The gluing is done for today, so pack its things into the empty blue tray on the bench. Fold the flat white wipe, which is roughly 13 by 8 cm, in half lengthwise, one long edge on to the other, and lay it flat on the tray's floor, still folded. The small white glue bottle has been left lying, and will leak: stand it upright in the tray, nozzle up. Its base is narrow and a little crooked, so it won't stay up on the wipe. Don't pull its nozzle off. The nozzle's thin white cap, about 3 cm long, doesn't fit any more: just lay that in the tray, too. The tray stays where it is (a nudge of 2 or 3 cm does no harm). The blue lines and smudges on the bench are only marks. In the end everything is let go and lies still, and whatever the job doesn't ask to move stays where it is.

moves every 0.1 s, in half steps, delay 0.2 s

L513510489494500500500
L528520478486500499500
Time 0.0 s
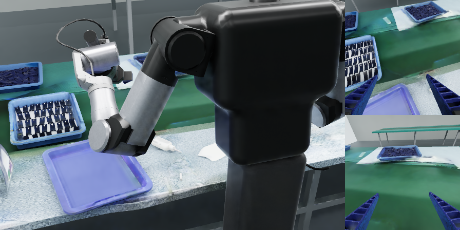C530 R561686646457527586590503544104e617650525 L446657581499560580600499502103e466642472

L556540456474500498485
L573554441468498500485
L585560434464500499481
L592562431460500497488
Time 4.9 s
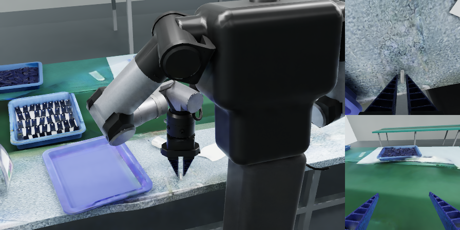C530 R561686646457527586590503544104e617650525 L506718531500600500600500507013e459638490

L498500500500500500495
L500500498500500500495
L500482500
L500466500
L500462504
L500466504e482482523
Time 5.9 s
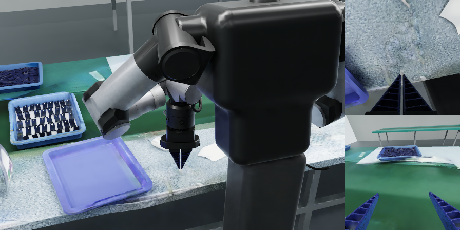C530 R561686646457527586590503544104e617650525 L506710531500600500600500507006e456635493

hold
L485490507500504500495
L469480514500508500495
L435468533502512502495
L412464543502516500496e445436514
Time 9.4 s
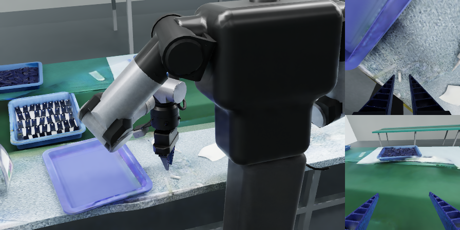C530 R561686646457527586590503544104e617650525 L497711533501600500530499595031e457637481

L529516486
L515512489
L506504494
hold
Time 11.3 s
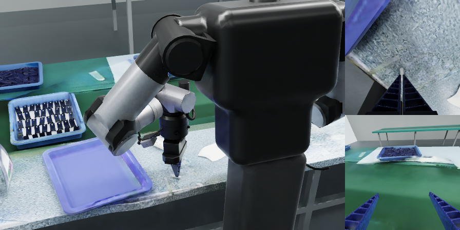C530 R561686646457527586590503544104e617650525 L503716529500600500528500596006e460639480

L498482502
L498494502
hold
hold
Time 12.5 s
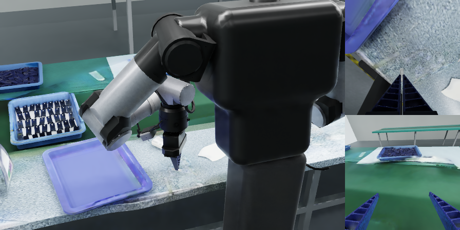C530 R561686646457527586590503544104e617650525 L502710530501600500530500595006e456636483

L420466544502536500495
L395478556502540502495
L387492560502546500495e456438527
L377498563502546502495e464444525
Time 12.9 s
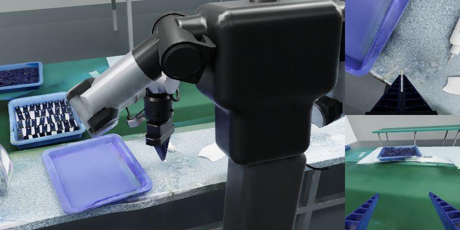C530 R561686646457527586590503544104e617650525 L489704536501600499552500585006e448627486

L377498563502546502495
L379498563502546500495
L377498561502546502495
L390502554502540502495
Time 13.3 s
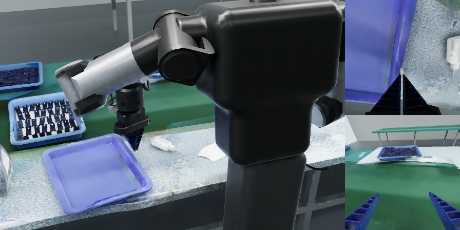C530 R561686646457527586590503544104e617650525 L465703548501600500580499560006e441617492

L406508545500536502495
L433526533500522500495
L452542526500508500495
L469554514
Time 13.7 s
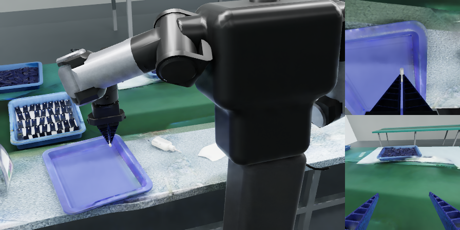C530 R561686646457527586590503544104e617650525 L444704559500600500594500533006e441614500

L481554509
L492542501
L496528500
L498514502500500500525
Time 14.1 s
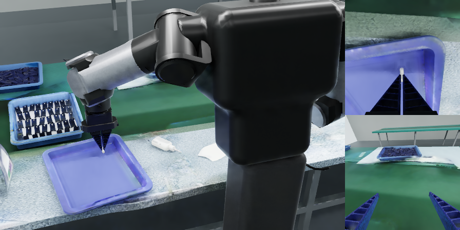C530 R561686646457527586590503544104e617650525 L438714562501600500595499531006e445618505

L500506500500500500525
L502502502500502500518
L502502500
L502504500
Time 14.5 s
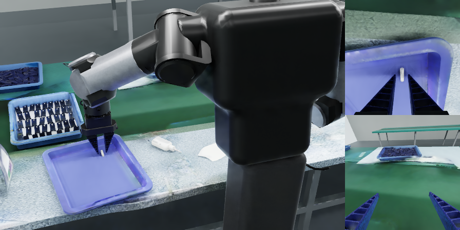C530 R561686646457527586590503544104e617650525 L437716562500600500595500531028e447619506

L502504500
hold
hold
hold
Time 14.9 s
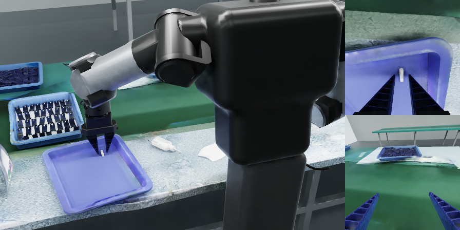C530 R561686646457527586590503544104e617650525 L437717562501600500595499531030e447619506

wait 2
L508480501500506500500
L516460501500514500500
L538442503500526500500
L560434505500534500500
L598458509500542500500
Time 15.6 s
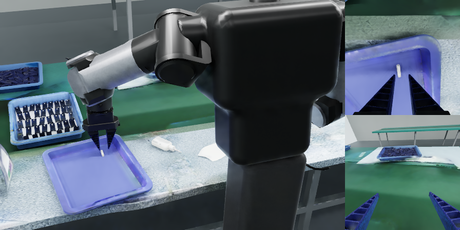C530 R561686646457527586590503544104e617650525 L440711562500600500597500523030e445617506

L621486513502546500500
L636502510500546498500
L634504510500544498500
L633504512500544500500e547538540
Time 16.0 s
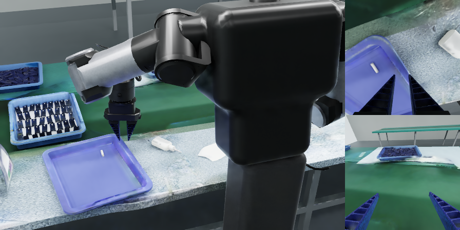C530 R561686646457527586590503544104e617650525 L461705564500600500600500493030e446617507

L631504512500544500500e557538544
L633504512500544498500
L629504512500544500500
L629504512500544500500
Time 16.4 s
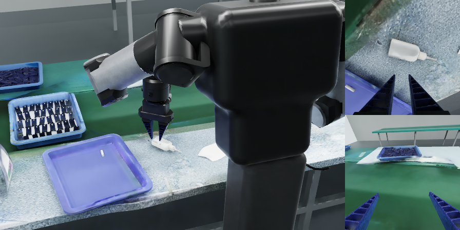C530 R561686646457527586590503544104e617650525 L488706567501600500592500461030e456623516

L627504512500544500500
L612504511500538502500
L600504510500534502500
L566504507500524502500
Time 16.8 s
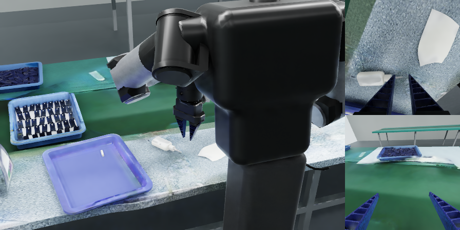C530 R561686646457527586590503544104e617650525 L516707570501600501575499434030e470627527

L542502505500514502500
L516502503
L504500500
hold
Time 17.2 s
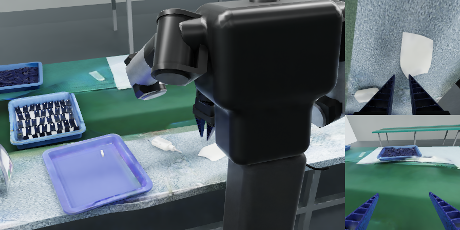C530 R561686646457527586590503544104e617650525 L529707571500600500564500423030e481627532

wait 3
L506516504500502500500
L513532511
L517536509498502500500
L511534509498504500500
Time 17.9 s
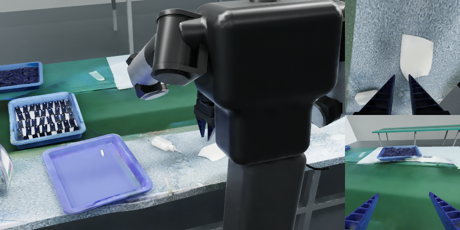C530 R561686646457527586590503544104e617650525 L530710572500600501563500422030e483627533

L508530507
L502524502
L502514498500498500470
L502506496500498500470
